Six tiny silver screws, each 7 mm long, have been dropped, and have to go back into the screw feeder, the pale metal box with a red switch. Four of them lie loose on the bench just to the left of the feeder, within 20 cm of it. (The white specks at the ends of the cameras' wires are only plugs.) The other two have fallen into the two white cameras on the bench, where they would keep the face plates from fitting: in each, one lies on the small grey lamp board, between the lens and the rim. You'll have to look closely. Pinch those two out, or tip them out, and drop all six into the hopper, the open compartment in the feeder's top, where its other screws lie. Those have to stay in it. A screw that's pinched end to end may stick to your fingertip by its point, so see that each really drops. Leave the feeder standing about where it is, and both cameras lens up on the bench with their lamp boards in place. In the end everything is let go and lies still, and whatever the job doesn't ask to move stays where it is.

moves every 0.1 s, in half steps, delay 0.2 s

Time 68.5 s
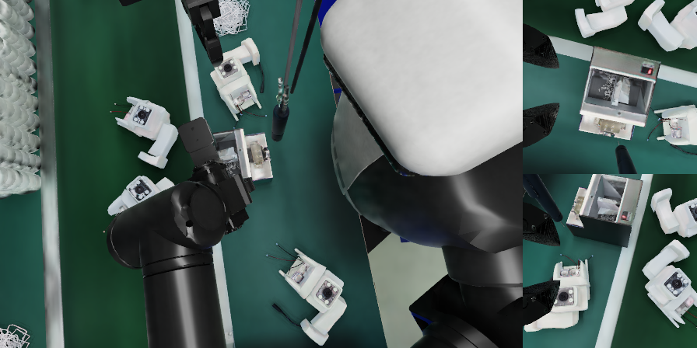C580 R475662340504597476458523588045e520583407 L486673267497599516592497540045e503581190

hold
hold
hold
hold
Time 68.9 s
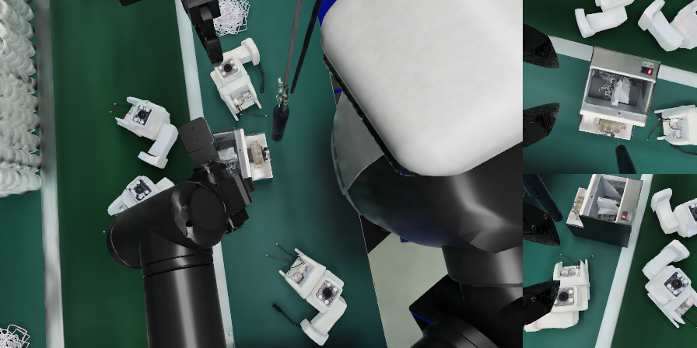C580 R475662340504597476458523588045e520583407 L486673267497599516592497540045e503581190

done
